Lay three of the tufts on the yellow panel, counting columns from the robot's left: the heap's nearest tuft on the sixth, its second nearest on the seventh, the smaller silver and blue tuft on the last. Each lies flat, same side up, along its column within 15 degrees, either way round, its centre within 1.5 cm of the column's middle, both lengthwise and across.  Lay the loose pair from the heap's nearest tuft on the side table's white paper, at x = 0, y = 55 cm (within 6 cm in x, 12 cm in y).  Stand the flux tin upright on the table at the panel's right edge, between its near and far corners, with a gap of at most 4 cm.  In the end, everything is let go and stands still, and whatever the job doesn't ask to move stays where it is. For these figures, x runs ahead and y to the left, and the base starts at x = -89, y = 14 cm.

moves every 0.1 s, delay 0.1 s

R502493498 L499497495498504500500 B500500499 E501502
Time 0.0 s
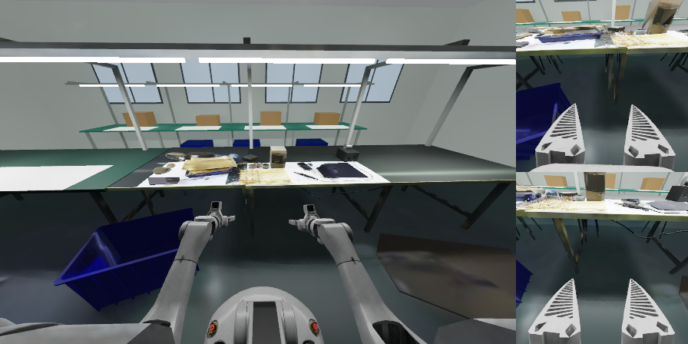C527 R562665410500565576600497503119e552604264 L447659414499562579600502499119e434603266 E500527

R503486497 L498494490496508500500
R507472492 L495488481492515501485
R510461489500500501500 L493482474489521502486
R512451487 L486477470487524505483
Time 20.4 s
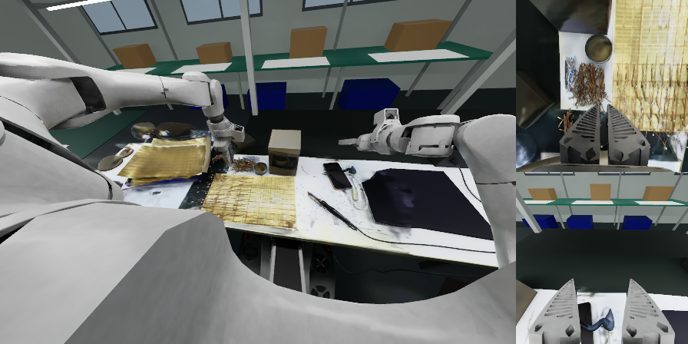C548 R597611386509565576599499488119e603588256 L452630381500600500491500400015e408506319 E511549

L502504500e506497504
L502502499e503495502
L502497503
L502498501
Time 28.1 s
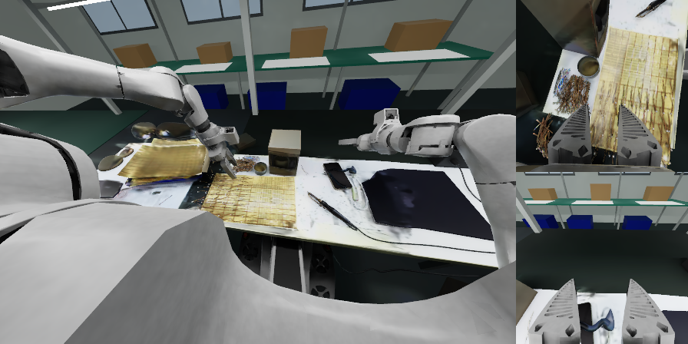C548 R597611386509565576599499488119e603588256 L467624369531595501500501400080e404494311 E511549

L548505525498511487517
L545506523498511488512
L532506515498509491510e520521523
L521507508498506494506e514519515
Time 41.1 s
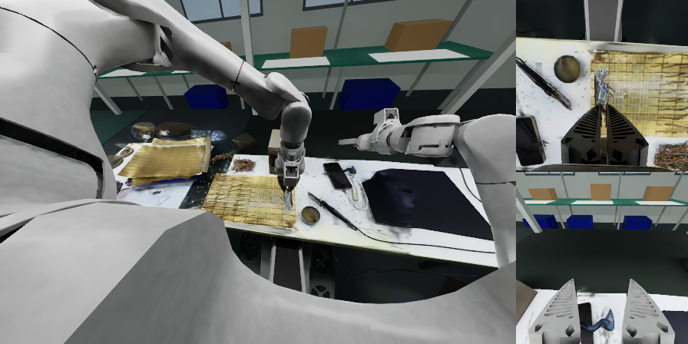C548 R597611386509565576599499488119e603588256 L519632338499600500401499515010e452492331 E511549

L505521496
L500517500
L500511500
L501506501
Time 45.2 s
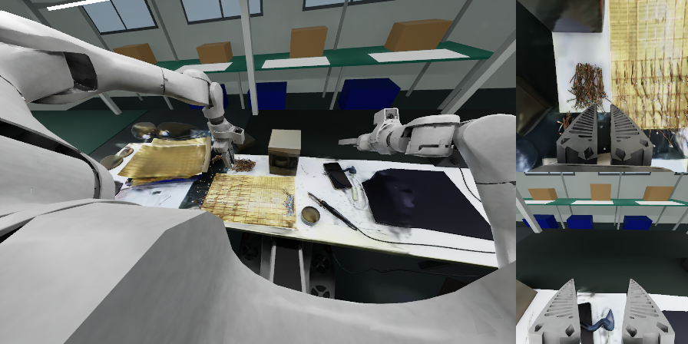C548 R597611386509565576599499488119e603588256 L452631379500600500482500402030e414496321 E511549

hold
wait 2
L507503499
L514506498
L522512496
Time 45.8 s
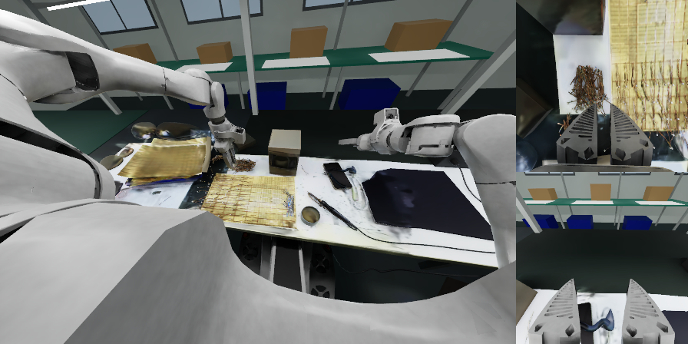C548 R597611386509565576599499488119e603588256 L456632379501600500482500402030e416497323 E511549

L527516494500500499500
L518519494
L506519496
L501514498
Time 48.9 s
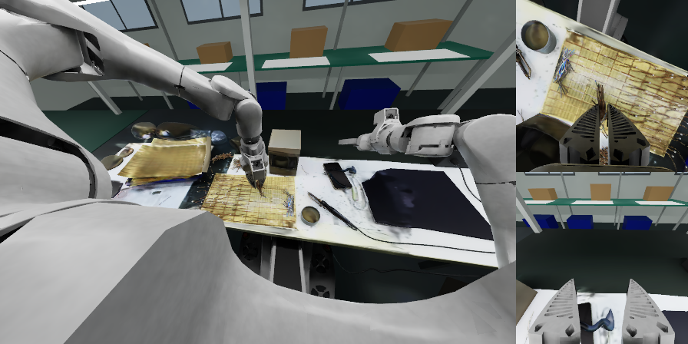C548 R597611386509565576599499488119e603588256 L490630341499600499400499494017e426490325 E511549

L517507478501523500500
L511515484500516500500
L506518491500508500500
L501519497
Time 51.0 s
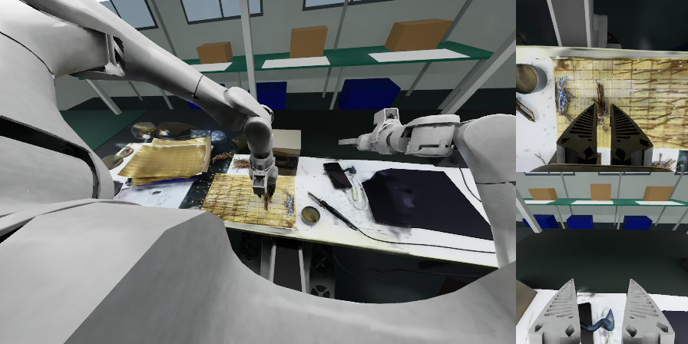C548 R597611386509565576599499488119e603588256 L493633336499600500401499510032e430491327 E511549

L483486524500479499500
L477495533501471499500
L471499537500467500500
L470499538500465500500
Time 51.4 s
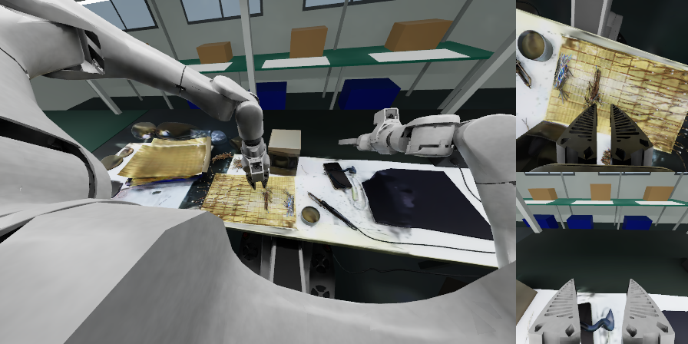C548 R597611386509565576599499488119e603588256 L483630350500600500405500468032e422490323 E511549

L470500539500465500500
L470501537499465500500
L470501536499465500500
L470502536500465500500
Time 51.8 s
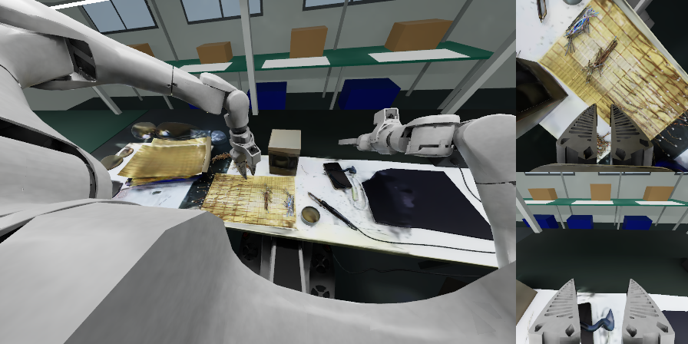C548 R597611386509565576599499488119e603588256 L473630364500600500428500431032e418493322 E511549

L470502536500466500500
L471502536499466499500
L472502534499467499500
L472503531499469500500
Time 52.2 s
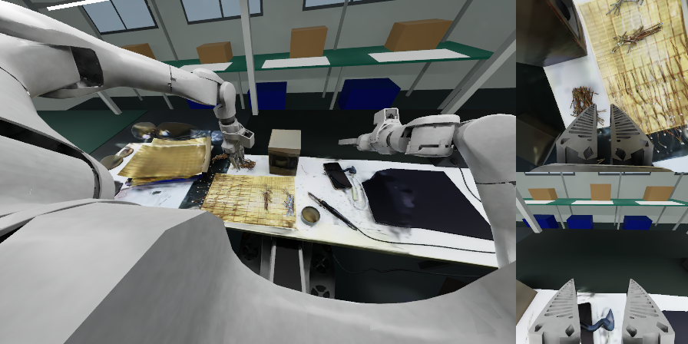C548 R597611386509565576599499488119e603588256 L459629381501600501474501404032e418496323 E511549

L480503521499477500500
L488503513499485500500
L496502505499493500500
hold
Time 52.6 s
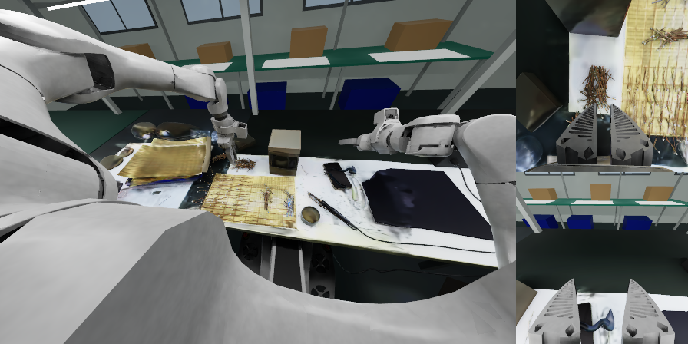C548 R597611386509565576599499488119e603588256 L454630387500600500491500400032e419498324 E511549

L502501498
L502501498
L502501497
L501500498
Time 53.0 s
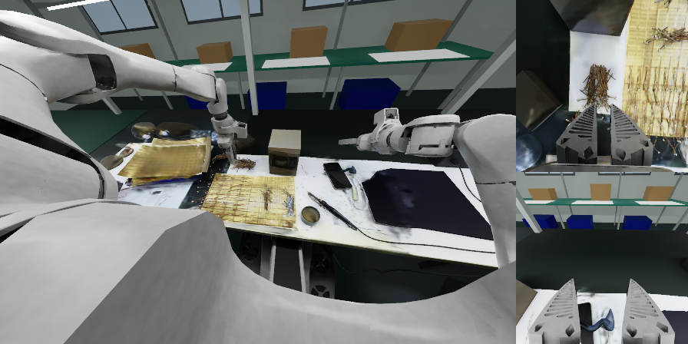C548 R597611386509565576599499488119e603588256 L454630386500600500492500400032e419498325 E511549

hold
hold
L509503498
L517506497
L523511496
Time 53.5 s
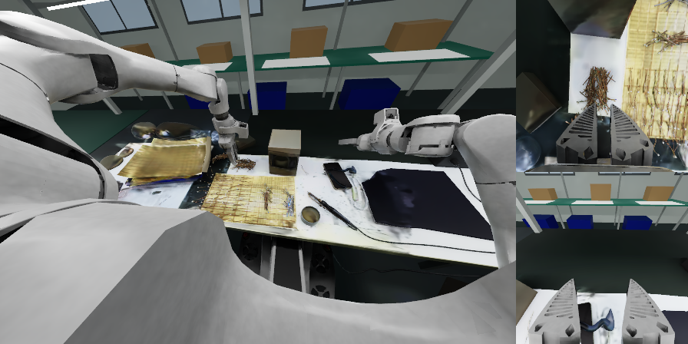C548 R597611386509565576599499488119e603588256 L458631386501600500492500400032e421499326 E511549

L526515495
L516518497
L505520498
L500515499
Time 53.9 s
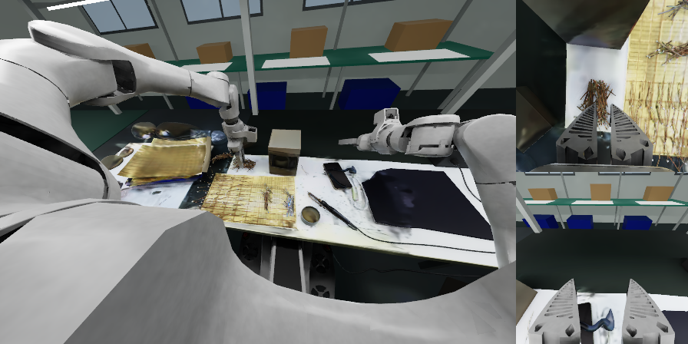C548 R597611386509565576599499488119e603588256 L464637385500600500492500400032e425502329 E511549

L501510499
L501505502500501500477
L501502503500501500477
L500500502500501500493
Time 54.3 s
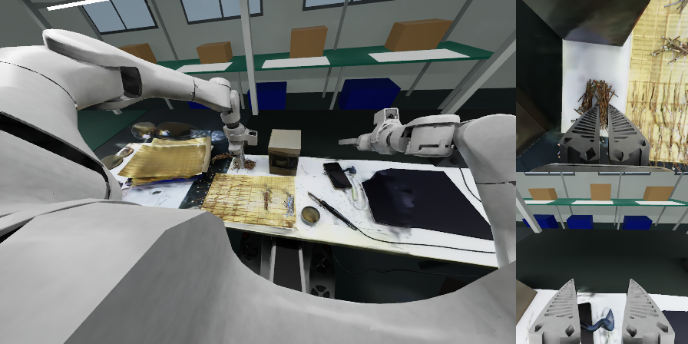C548 R597611386509565576599499488119e603588256 L465640386500600500492500400012e426504329 E511549

hold
hold
hold
hold
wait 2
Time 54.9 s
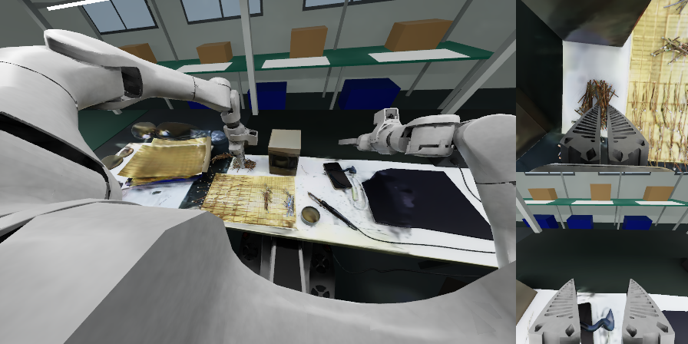C548 R597611386509565576599499488119e603588256 L465640386501600500491500400012e426503329 E511549

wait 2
L500492501
L500483501
L502475498500502500500
L503472495501504500500
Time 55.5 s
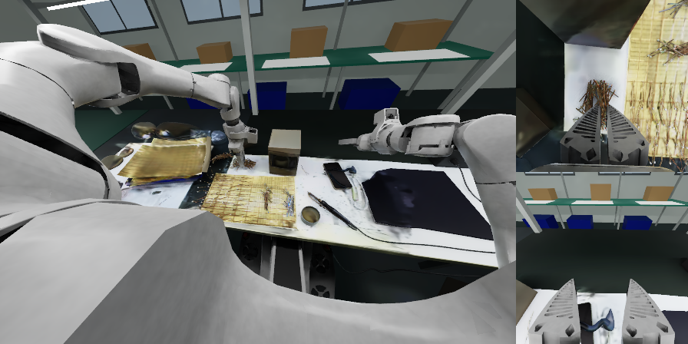C548 R597611386509565576599499488119e603588256 L465635385500600499490499401012e425501328 E511549

L508481484501513500500
L511491474501521500500
L517496464500526499500
L520496460500529499500
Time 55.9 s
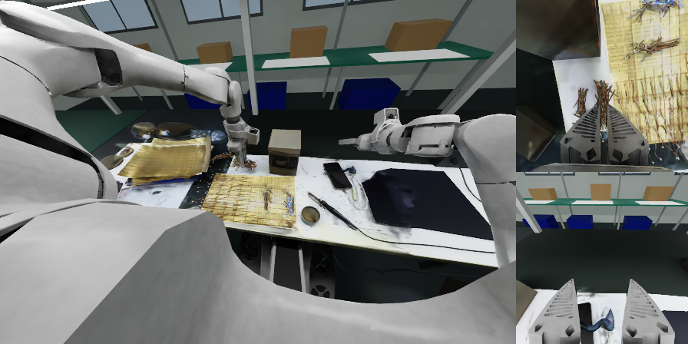C548 R597611386509565576599499488119e603588256 L469631375500600500464500407012e422496325 E511549

L523497459500531499500
L524497460500531499500
L527497462500531499500
L529497463500531500500
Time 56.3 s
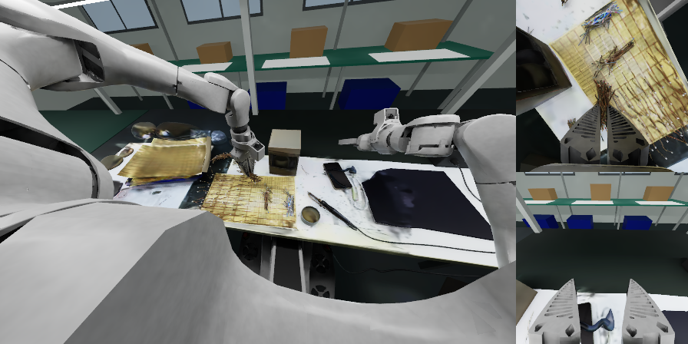C548 R597611386509565576599499488119e603588256 L480630357500600500423500436012e422492324 E511549

L532498465500531500500
L533499467499531500500e518497507
L536499469499532500500
L536502467499532500500
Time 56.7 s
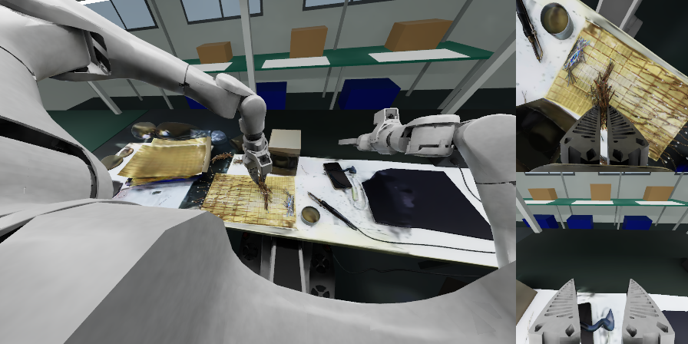C548 R597611386509565576599499488119e603588256 L494629345500600500403500476012e430490326 E511549

L535502469500530500500
L535501471500528500500
L526508477499521500500
L518517484499514500500
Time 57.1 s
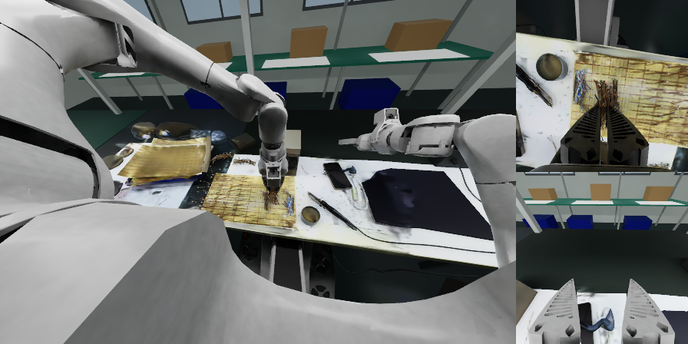C548 R597611386509565576599499488119e603588256 L505630336500600500400500509012e439490329 E511549

L509520491499507500500
L504519495
L501514497
L501510498
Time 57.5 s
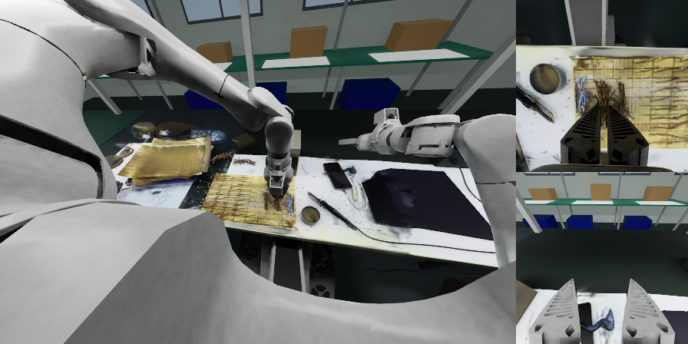C548 R597611386509565576599499488119e603588256 L507638334500600499401500515012e444494331 E511549

L501505500
L501502500
hold
hold
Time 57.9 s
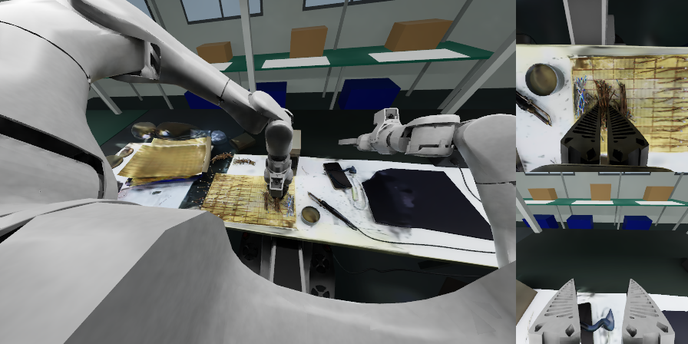C548 R597611386509565576599499488119e603588256 L507639334500600499401500515012e444495331 E511549

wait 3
L501500500500500500520
L500500500501500500520
L500493499500500500512
L500486499
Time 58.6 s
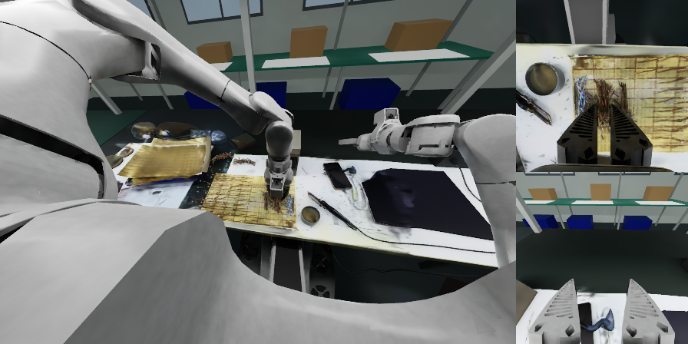C548 R597611386509565576599499488119e603588256 L508637334500600500401500515030e444493331 E511549

L501474504
L501466507
L503467519
L504472529
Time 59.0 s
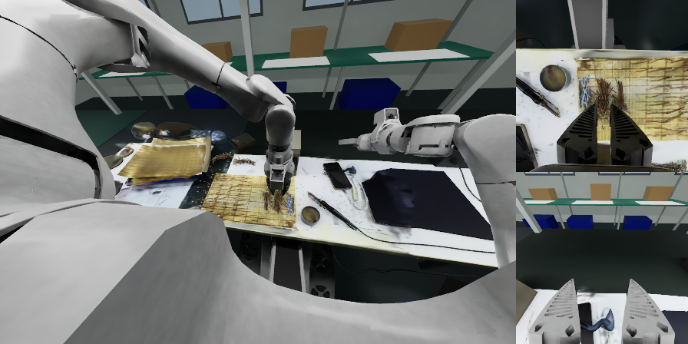C548 R597611386509565576599499488119e603588256 L508626339500600499401500515030e442489329 E511549

L504480525
L503486516
L501493507
L501497501e504494498
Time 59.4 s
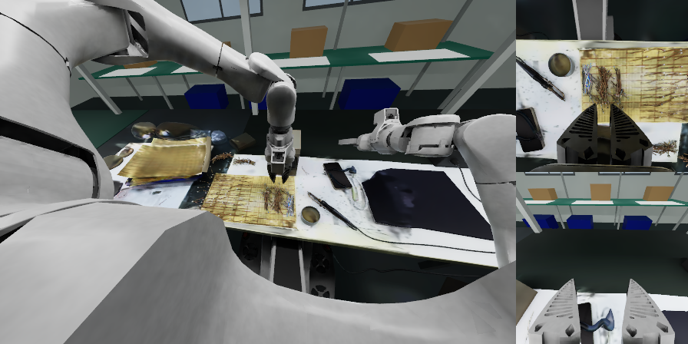C548 R597611386509565576599499488119e603588256 L509622345500600499401500515030e442487328 E511549

L501498499e504494498
L501498500
L500499499
L500499498
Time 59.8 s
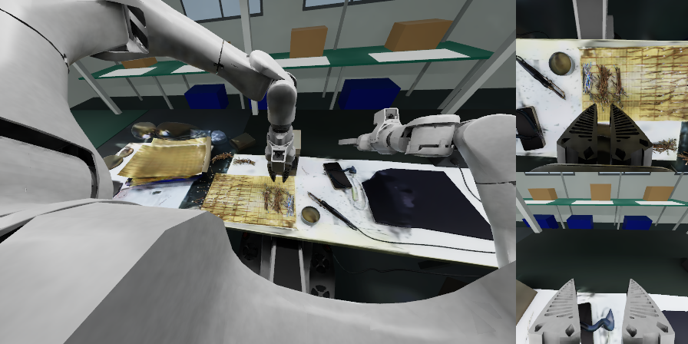C548 R597611386509565576599499488119e603588256 L509621346500600500401500515030e443486328 E511549

L500499498
hold
hold
hold
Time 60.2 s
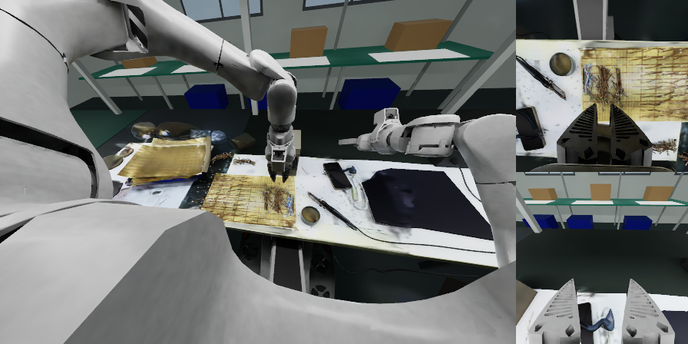C548 R597611386509565576599499488119e603588256 L509621345500600499401500515030e443485328 E511549

hold
hold
hold
hold
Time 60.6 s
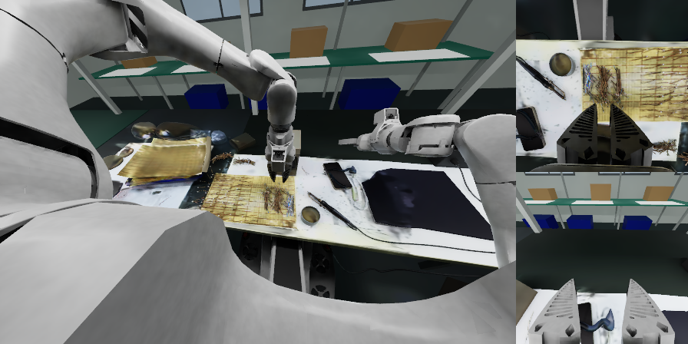C548 R597611386509565576599499488119e603588256 L509621345500600499401500515030e443485328 E511549

hold
hold
hold
hold
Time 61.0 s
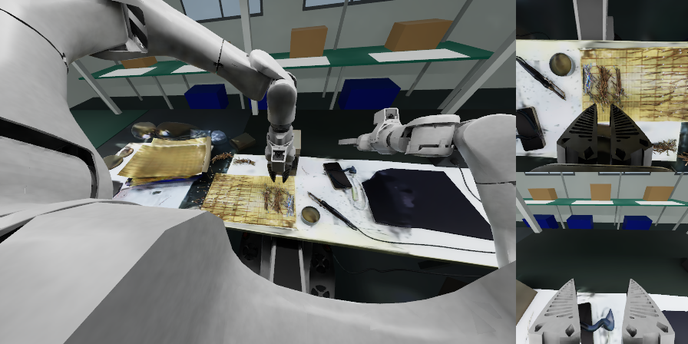C548 R597611386509565576599499488119e603588256 L509621345500600499401500515030e443485328 E511549

hold
hold
hold
hold
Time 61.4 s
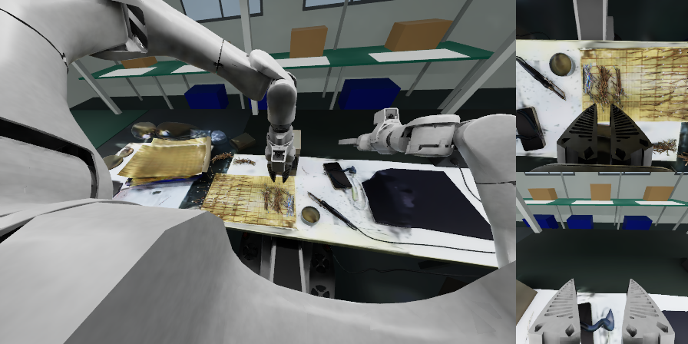C548 R597611386509565576599499488119e603588256 L509621345500600499401500515030e443485328 E511549

done
